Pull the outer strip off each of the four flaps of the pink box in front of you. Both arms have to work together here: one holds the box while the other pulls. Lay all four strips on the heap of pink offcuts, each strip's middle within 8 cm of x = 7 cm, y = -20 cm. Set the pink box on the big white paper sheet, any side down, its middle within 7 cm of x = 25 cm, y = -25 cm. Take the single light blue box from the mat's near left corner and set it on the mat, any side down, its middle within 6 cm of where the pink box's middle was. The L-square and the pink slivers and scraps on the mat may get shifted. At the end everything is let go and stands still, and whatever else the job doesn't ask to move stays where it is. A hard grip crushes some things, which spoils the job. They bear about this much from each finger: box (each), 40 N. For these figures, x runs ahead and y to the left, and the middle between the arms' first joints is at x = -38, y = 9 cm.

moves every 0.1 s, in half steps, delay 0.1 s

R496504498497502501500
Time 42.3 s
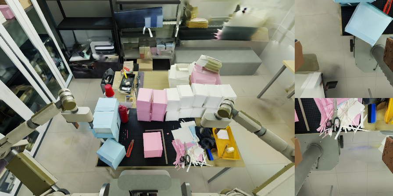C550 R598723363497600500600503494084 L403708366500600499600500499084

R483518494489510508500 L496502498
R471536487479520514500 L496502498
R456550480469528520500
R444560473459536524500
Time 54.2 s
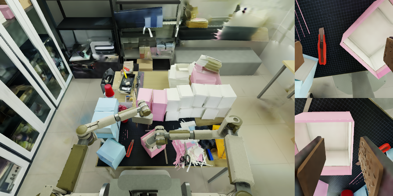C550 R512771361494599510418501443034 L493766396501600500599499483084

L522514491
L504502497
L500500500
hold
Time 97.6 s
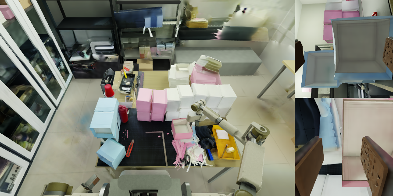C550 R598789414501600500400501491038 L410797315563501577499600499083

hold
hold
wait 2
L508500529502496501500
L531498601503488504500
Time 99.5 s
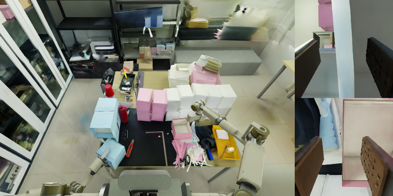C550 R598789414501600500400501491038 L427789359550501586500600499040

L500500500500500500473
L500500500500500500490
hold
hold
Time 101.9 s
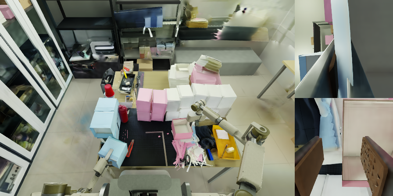C550 R598789414501600500400501491038 L437776356537501593498600499003

L549468496
L517492498
hold
hold
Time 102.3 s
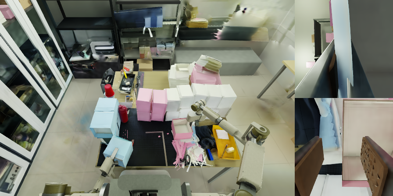C550 R598789414501600500400501491038 L445771356534501594500600499003

hold
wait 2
L515502506501504498500
L555506520503516495500
L607508537505530491500
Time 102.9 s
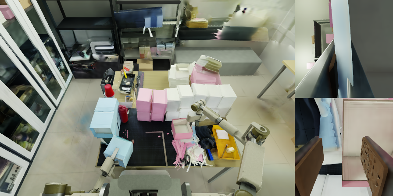C550 R598789414501600500400501491038 L448772356537501593500600499003

L644510552506538492500
L667508559505542496500
L674508563503544499500
L666506561503542504500
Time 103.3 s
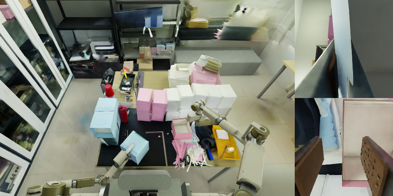C550 R598789414501600500400501491038 L479776367562498578504600500003

L643502554503534508500
L609498543501524507500
L567494528500514504500
L526494511501506503500
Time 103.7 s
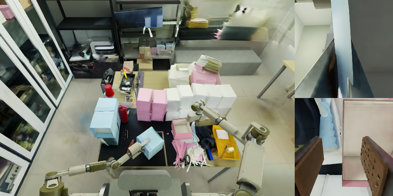C550 R598789414501600500400501491038 L505777376578501562499600499003

L505498503
hold
hold
hold
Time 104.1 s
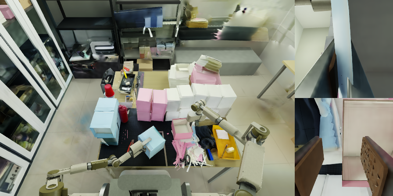C550 R598789414501600500400501491038 L507777377579502561498600499003

hold
L499526502
L499574502
L501584498
L503544495
L501510498
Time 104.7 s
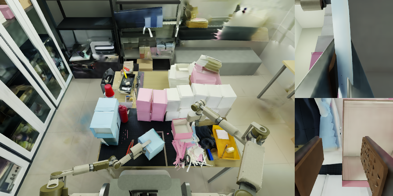C550 R598789414501600500400501491038 L506789378579502561498600499003

hold
hold
hold
L501500498500500500540
L500500500500500500540
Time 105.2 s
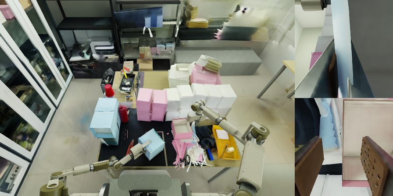C550 R598789414501600500400501491038 L507789378579501561499600499013

L500502500500500500540
L500504500500500500540
L500508500500500500527
L500512500500500500507
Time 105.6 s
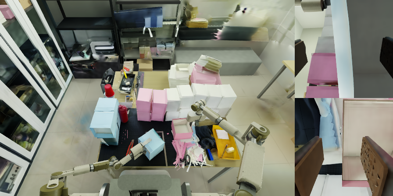C550 R598789414501600500400501491038 L507789377579501561499600500080

L478488482
L453462464
L441456458
L441456458
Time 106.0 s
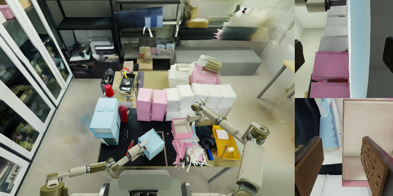C550 R598789414501600500400501491038 L501785372579501561499600499083

L441456458
L439456457
L463476476
L487496495
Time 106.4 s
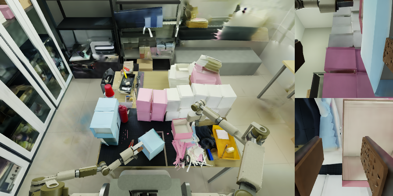C550 R598789414501600500400501491038 L490776364579501561499600499083

hold
hold
hold
hold
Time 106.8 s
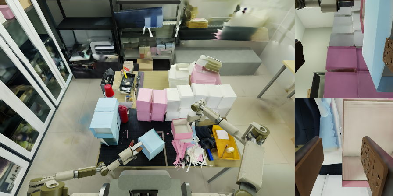C550 R598789414501600500400501491038 L489775363579501561499600499083

hold
hold
hold
hold
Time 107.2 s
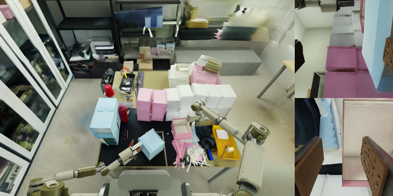C550 R598789414501600500400501491038 L489775363579501561499600499083

hold
hold
hold
hold
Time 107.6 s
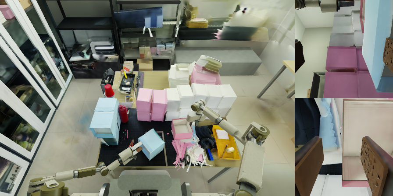C550 R598789414501600500400501491038 L489775363579501561499600499083

done
